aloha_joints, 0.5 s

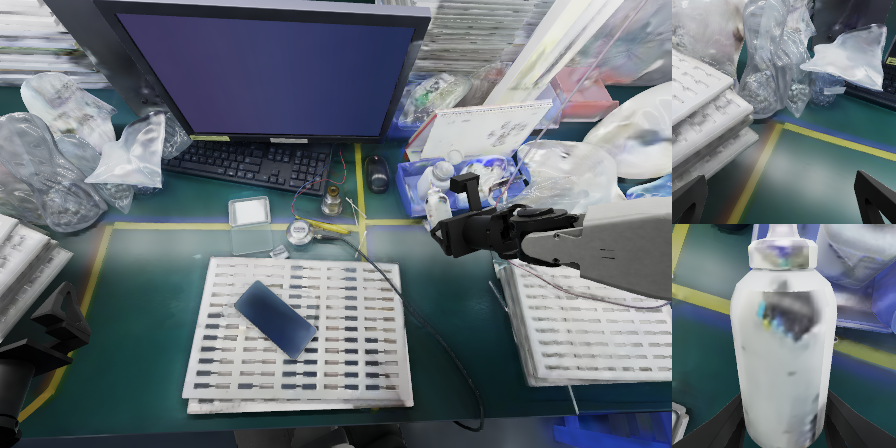R joints -22 -86 73 117 -98 -10 -31, 366 -405 82, 44 3 -90, -3 -100 -5, 46. L joints -31 4 3 -126 5 27 0, 444 251 195, 93 0 -37, 0 -100 -1, 89. Torso joints -240. Base. Camera 264 -91 597, 34 -19 -92, -36 -93 6
[-0.543, 0.076, 0.053, -2.198, 0.080, 0.471, 0.000, 0.99, -0.378, -1.492, 1.266, 2.043, -1.716, -0.180, -0.541, 0.51, -0.240, 0.000, 0.000, 0.000]

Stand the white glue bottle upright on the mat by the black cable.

[-0.543, 0.076, 0.053, -2.198, 0.080, 0.471, 0.000, 0.99, -0.250, -1.491, 1.375, 2.065, -1.376, 0.302, -0.625, 0.39, -0.240, 0.000, 0.000, 0.000]
